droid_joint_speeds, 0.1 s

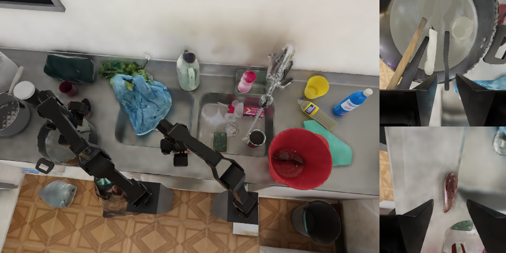R joints 53 117 90 -63 0 -44, 230 75 185, 0 -1 -100, 99 13 0, 54. L joints 48 114 111 -83 -3 -42, 255 525 293, 0 8 -100, 100 -1 0, 30. Camera -17 5 1240, 33 4 -94, 9 -100 -1

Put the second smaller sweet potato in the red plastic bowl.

[-0.01, 0.07, -0.18, 0.24, -0.03, 0.00, 0.37, 0.00, 0.00, 0.00, 0.00, 0.00, 0.00, 0.65]
